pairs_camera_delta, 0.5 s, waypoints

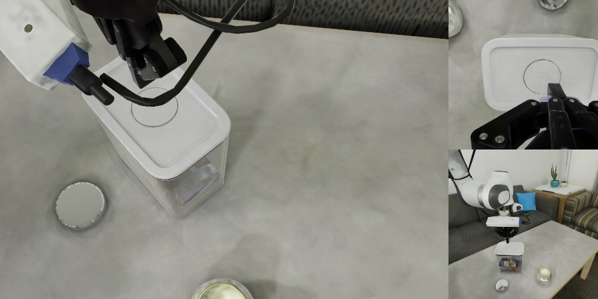R -81 -75 454, 0 45 89, -65 -68 34, 1. Camera 579, -1 -45 -89

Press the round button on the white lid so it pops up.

position x=+3 y=+8 z=+7 rotation rx=+0.0 ry=+0.2 rz=-0.6 grip=+1
